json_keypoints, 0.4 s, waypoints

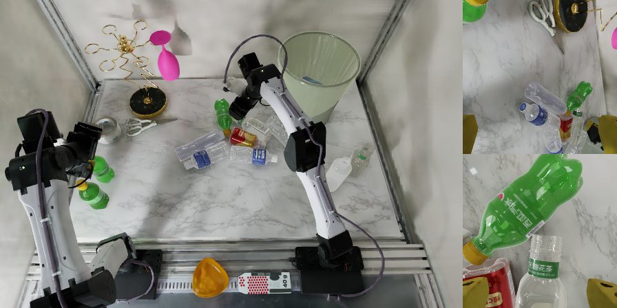R 514 -47 118, 27 30 -91, 83 -55 6, 65. L 236 346 302, 65 -3 -76, 72 -31 62, 78. Camera -164 -10 951, 50 0 -87, -1 -100 -1
{"right": {"points": [481.9, -83.2, 227.3, 478.4, -23.5, 114.9, 549.7, -70.2, 120.3]}, "left": {"points": [157.8, 349.0, 393.4, 270.7, 330.3, 332.7, 200.9, 361.0, 271.8]}}

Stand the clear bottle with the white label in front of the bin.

{"right": {"points": [485.0, -89.9, 209.8, 476.3, -30.9, 97.2, 548.1, -77.4, 99.8]}, "left": {"points": [157.8, 349.1, 393.4, 270.9, 330.3, 332.9, 200.9, 360.9, 271.8]}}
